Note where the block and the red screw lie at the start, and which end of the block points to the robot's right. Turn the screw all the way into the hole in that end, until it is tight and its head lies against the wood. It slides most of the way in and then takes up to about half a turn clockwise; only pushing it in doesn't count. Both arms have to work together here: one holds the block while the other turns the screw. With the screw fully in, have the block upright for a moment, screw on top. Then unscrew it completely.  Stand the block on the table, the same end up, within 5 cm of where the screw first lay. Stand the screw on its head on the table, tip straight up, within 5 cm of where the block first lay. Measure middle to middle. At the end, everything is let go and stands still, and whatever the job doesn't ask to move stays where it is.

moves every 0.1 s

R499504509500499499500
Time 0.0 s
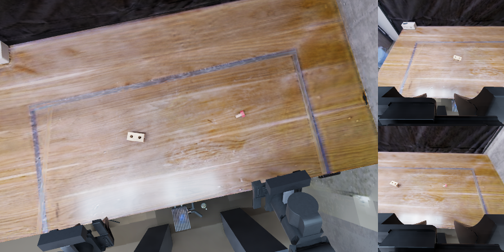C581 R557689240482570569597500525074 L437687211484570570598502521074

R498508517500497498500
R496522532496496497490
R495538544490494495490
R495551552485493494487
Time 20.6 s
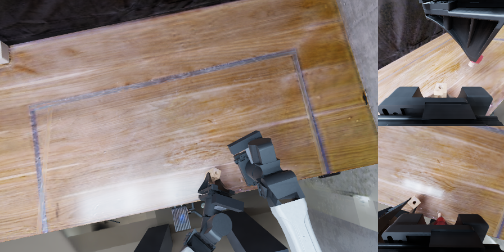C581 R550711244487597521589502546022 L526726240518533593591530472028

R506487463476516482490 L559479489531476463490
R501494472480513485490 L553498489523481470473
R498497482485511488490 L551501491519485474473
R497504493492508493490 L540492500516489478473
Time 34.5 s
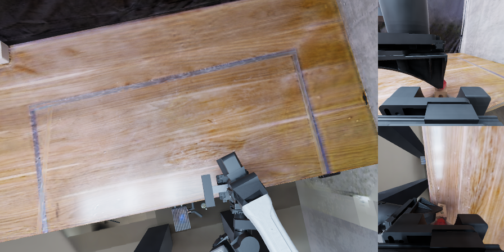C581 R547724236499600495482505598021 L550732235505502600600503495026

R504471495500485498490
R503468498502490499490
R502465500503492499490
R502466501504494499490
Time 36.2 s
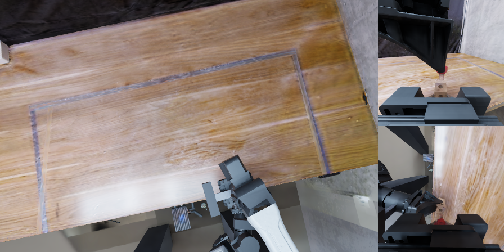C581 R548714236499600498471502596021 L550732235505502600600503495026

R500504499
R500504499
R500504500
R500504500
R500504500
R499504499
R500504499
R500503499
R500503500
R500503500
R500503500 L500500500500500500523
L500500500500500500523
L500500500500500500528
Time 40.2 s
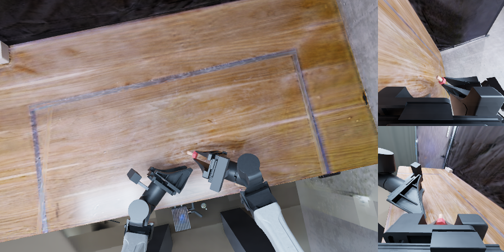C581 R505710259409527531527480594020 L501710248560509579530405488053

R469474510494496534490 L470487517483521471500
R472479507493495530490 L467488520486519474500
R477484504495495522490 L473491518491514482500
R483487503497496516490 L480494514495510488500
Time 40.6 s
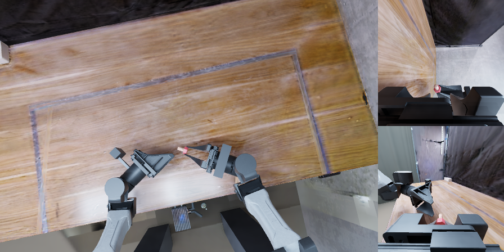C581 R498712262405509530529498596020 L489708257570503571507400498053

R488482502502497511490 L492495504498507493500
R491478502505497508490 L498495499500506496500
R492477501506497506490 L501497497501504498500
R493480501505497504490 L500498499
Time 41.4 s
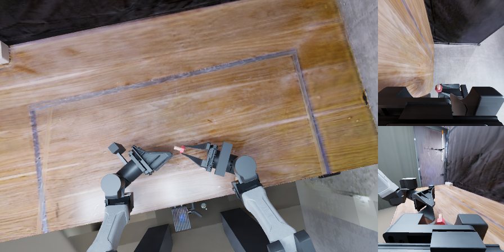C581 R496708263404500527527500596020 L488707258575500566500400500053

R498494501 L498499501
L498499501
hold
hold
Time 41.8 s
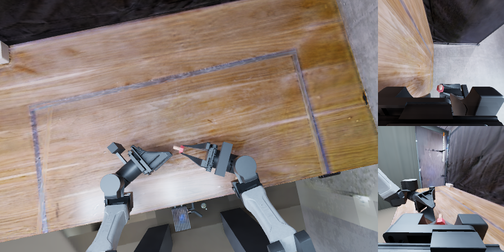C581 R495707263404499527527499596020 L487706258575499566500400499053

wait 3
L501501503499499500500
L502502507498499500500
L505502512
L508502515
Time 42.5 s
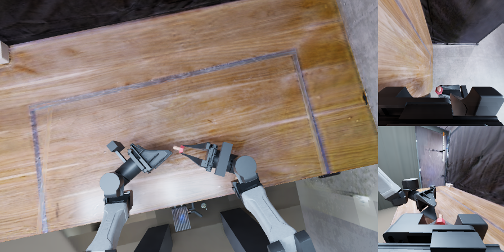C581 R495707263404499527527499596020 L487705260575498566501400496053

L511504514497500500500
L513507513496499500500
L515509509495500500500
L516510506494500500500
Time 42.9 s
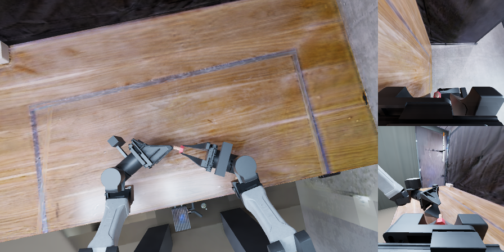C581 R495707263404499527527499596020 L488704263575496566501400494053

L512509504494499500500
L509509504494499500500
L506508504495499500500
L506508504495499500500
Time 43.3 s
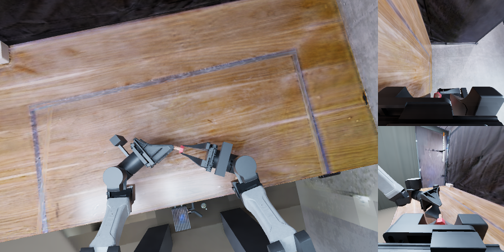C581 R495707263404499527527499596020 L490704264576497565501400494053

L506509503495499500500
L507509502494499500500
L506508502495499500500
L505506501497499501500
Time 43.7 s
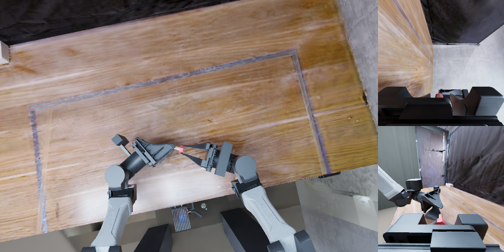C581 R495707263404499527527499596020 L491706264575499566500400498053

L502503501
hold
hold
hold
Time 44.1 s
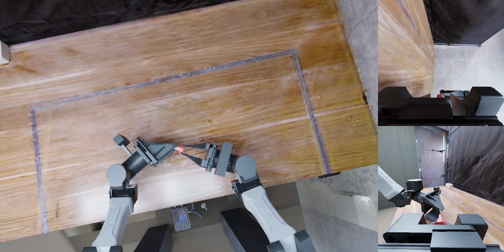C581 R495707263404499527527499596020 L491707264575500567501400500053

hold
hold
hold
hold
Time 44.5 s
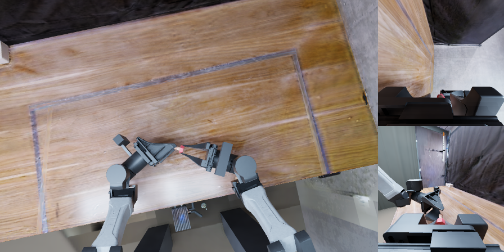C581 R495707263404499527527499596020 L491707264575500567501400499053

hold
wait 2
L500499499500500499460
L500499499500500499460
L500499499500500500460
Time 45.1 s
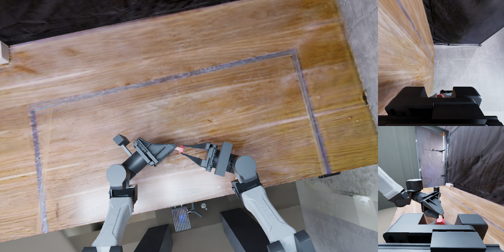C581 R495707263404499527527499596020 L491707264575500567501400499018

L499499499500500500482
L500498499500501499491
L500498499500501499491
L500498499500501500491
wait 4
R500501499500500500518
R500501499500500500518
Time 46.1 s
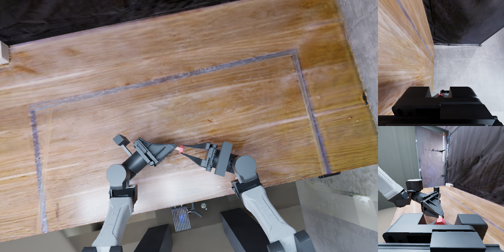C581 R495707263404499527527499596029 L491707265574501567501400499009

R500501499500500500518
hold
hold
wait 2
R500501499500500500528
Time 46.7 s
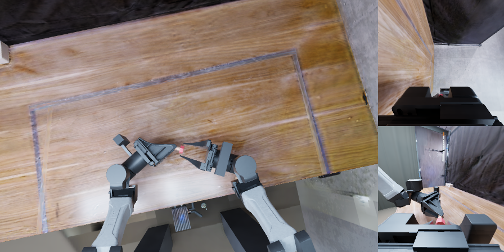C581 R495707263404499527527499596038 L491707264575501566501400499009

R500500499500500500528
R501501499500500500517 L498500500
R502500498 L496501500
R509504500499505498500 L488510503500499505491
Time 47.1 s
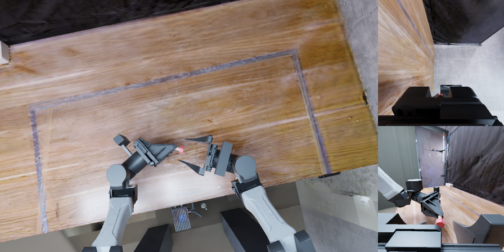C581 R495707263404499527527499596067 L492707264575501566502400499009

R516509502498509497500 L480518507500497511491
R528516499493519494500 L470527511501493522491
R538516497491528491500 L462531513503490531491
R549511487489535488500 L461527512505489540491
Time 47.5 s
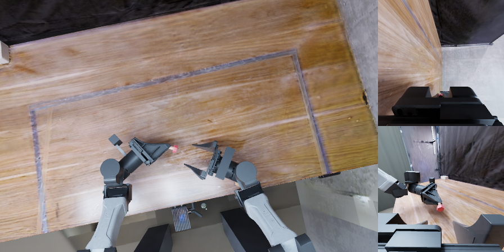C581 R502718259409511541542509590067 L485716266571515569519402502009

R557504482490540487500 L461520512508489545491
R565501473489543485500 L460515513509490549491
R567505464487544484500 L457516513508491551491
R570505458486545485500 L454519513507492552491
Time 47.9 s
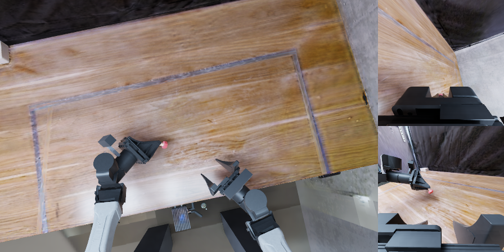C581 R520719248434529569574510567067 L476719269555536576558419496009

R573505455486547486500 L453521512505492553491
R572506458487547488500 L452520512505492555491
R569507461489547490500 L451515513506492556491
R560518468488543492500 L456510514508494555491
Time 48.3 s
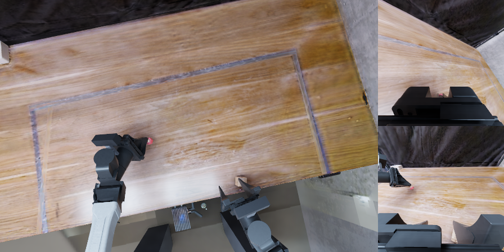C581 R537716235468539586594507532067 L464727273528552581589455498009

R552527472488540493500 L460505515509495553491
R541533479488532493500 L469505513507496543491
R532532483490525493500 L476507511506496535491
R523523490493516495500 L483509508504497523491
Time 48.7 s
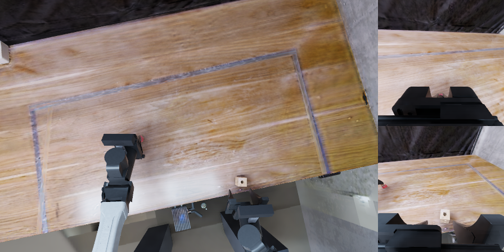C581 R546723230493549587600503506067 L458730274508555583599489498009

R516516493496510496500 L489512507504498515491
R510507495498506498500 L492514505502499510491
R507503496499504499500 L494517503501499507491
R505503496 L496519502500499505491
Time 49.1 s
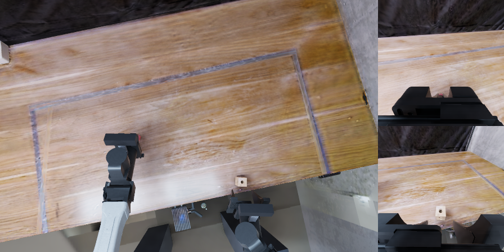C581 R549727229500552585600500499067 L456729275503554584600498498009

R504502497 L497519502500499505491
R504501497 L498519501500499504491
R504501497 L498519501500499504491
R503501498 L498518501500499504491
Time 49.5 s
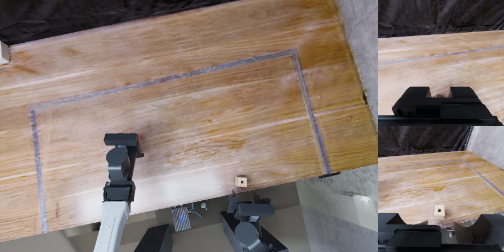C581 R549727228502553585600500498067 L456729276502553585600499498009

R501500498 L498519501500499504491
L499518499499500503491
R500498500 L500512499
R500497501 L500503500
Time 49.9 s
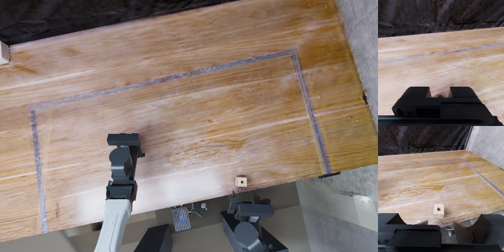C581 R550728228503553585600499498067 L456733276501553585600501499009

R500497501 L500502499
R500497501 L500502499
R500498501 L500502499
L500502498
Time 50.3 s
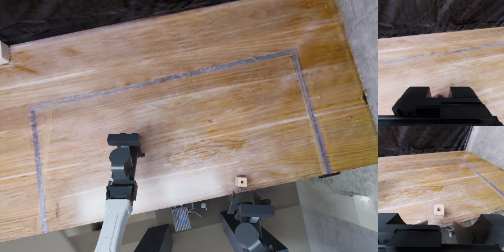C581 R550727228502553585600500498067 L456733276500553585600502499009

L500502499
L500502499
L500502499
L500502499
L500502499
R496499507502499501500 L500502499499500500514
R493497514504499502500 L500502499499500500507
R492503520504500502500 L500501500499500500535
R493509525502500501500 L500498501499500500522
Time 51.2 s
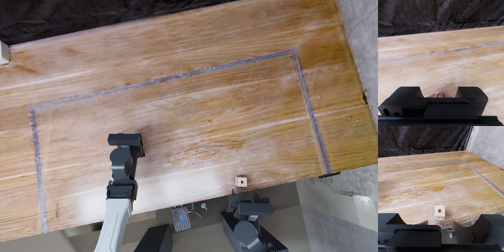C581 R549729230503553585600499497067 L456735276500554584600502498037

R495510526502500501489 L500495501500500500517
R495505526503499502489 L500494501
R492499525504498503494 L500493499
R491497523504498503500 L500491497
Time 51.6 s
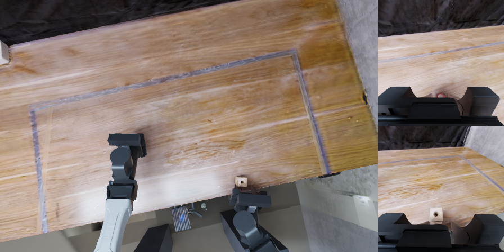C581 R551735233507555583600497494052 L456735276500554584600502498045

R490494519504498503500 L500486489
R490491517504498503500 L500481481499500500500
R490489516504498503500 L500468472499500500500
R490490515504498503500 L500447470
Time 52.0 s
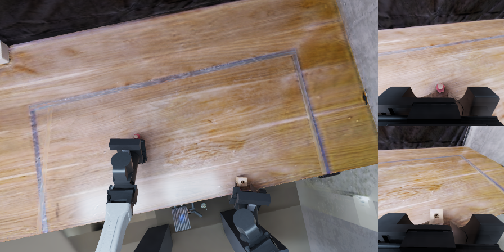C581 R551735234507555583600497494052 L456737268500559581600502498045

R490490514504498503500 L500434468504500500500
R491491513504498503500 L500428470505500500500
R492492512503498502500 L500436477506500500500
R495495508502498502500 L500448481505500500500
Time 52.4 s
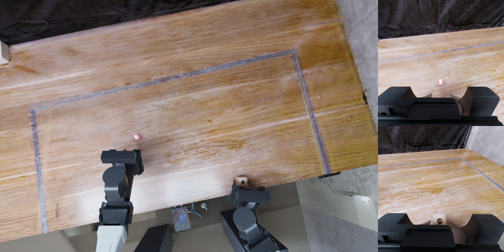C581 R549733237504553585600499495052 L456720261500555583600502499045

R497498504 L500468486503500500500
L500482489
L500487492
R501502499 L500485494
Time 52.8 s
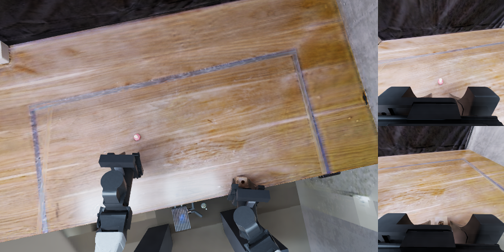C581 R549733238503552585600500496052 L456718259500555583600502498045

R501502499 L500482496
R501501499 L500482497
L500485499
L500492499
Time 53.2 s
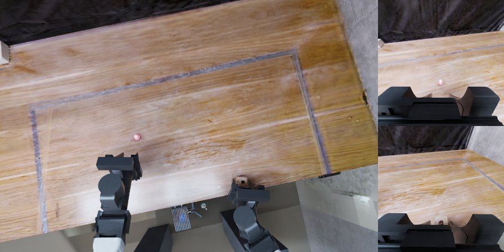C581 R549733238503552585600500497052 L456713258500553585600502499045

hold
L500504499
L500503500
L500502500
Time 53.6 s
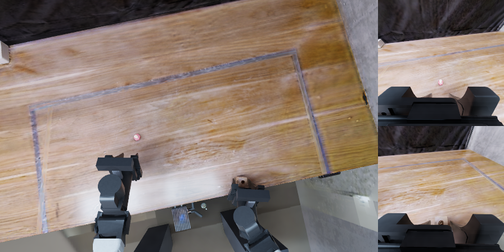C581 R549733238503552585600500497052 L456713258500553585600502499045

hold
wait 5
R500501499500500499460
R501501499500500499460
R500501499500500500462
